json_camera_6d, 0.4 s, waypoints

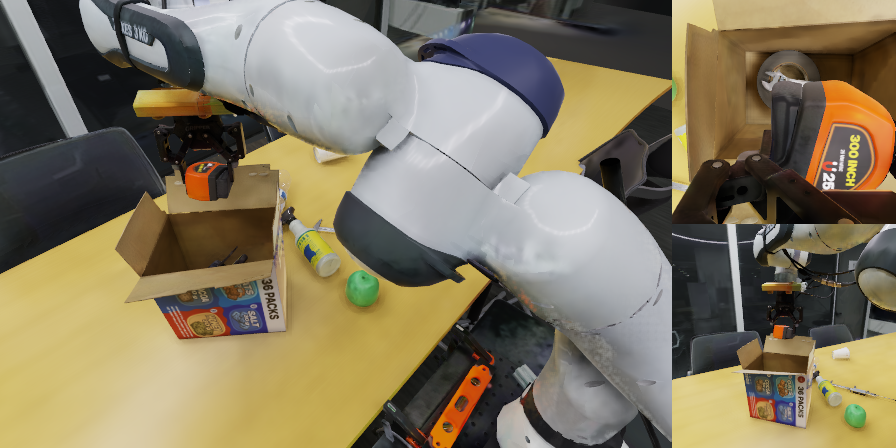R -231 -80 720, 1 85 53, -100 6 -7, 79. Camera 780, 0 -74 -67
{"arm": {"position": [-0.231, -0.080, 0.720], "rotation": [0.093, 0.528, -0.844, -0.996, 0.057, -0.074], "gripper": 0.079}}

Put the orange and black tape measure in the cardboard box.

{"arm": {"position": [-0.228, 0.053, 0.804], "rotation": [0.075, 0.536, -0.841, -0.997, 0.055, -0.055], "gripper": 0.039}}
